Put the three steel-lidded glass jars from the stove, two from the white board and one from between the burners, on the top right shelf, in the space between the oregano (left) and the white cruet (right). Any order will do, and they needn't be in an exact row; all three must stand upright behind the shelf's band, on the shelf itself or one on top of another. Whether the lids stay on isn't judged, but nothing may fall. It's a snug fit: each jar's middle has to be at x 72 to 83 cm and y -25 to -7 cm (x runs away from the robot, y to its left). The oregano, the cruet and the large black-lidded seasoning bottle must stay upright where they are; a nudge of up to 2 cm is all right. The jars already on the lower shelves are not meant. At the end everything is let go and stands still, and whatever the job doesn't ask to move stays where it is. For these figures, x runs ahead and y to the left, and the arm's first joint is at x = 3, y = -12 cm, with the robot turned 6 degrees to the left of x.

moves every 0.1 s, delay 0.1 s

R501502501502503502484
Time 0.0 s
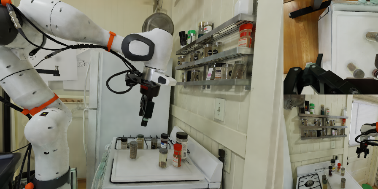C504 R504541389484597518489480597087e397464366

R502504502504506503484
R505507504507512507488
R507510506510517510500
R511513508514523513500
R515515509516527516500
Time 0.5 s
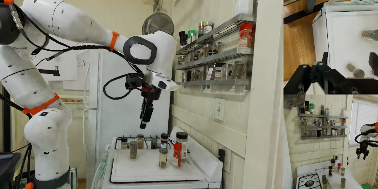C504 R505544391480594526500473596071e400463366

R518516509518531518500
R521517510519533520500
R522517510519534520500
R523517510519535521500
R523518510519535521500
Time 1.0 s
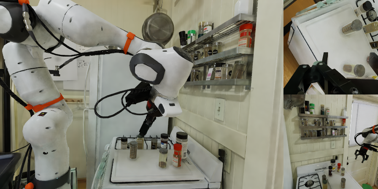C504 R509551395476579557543456579071e411461367

R521519510519535521500
R520520510519535521500
R519521510519535521500
R519522510519535521500
R519523510519536521500
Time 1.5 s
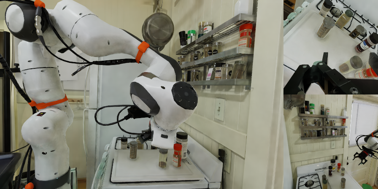C504 R517559400491553584584458535071e424460368

R518525511519536521500
R517527511520535522500
R516530511520534522500
R516534511519533521500
R514537511517530519500
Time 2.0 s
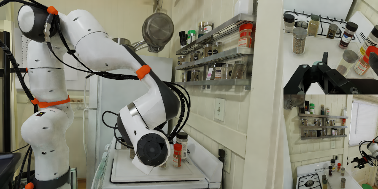C504 R522568405517532593597476491071e432461369

R512538511515526517500
R509533510511520514500
R507527510508514510500
R506516507504508506500
R505506504503504503500
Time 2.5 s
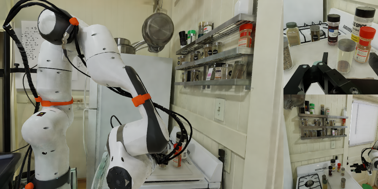C504 R526581408539522590592498461071e442463372

R504500503502502501500
R504497502
R503496502
R503496502
R502496503
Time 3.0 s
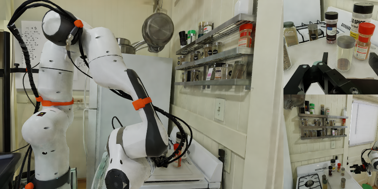C504 R526582408540522589591500459071e444463373

R501497502
R501498502
hold
hold
hold
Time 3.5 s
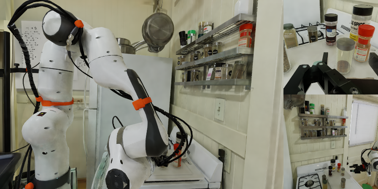C504 R527581409541521589591500458071e445463373

hold
R504503505
R507507510
R513514518
R517521525
R519524528
R518526529
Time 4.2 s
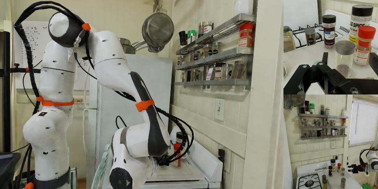C504 R530583414542520589590501457071e448464375

R517524526
R515521524
R513518520
R511515517
R508511509
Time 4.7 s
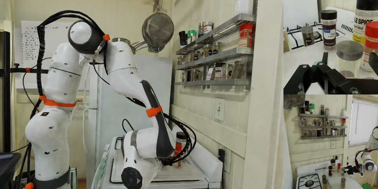C504 R536589426541520589591502458071e457468381

R505508504
R503506499
R502505498
R502504498
R502504498
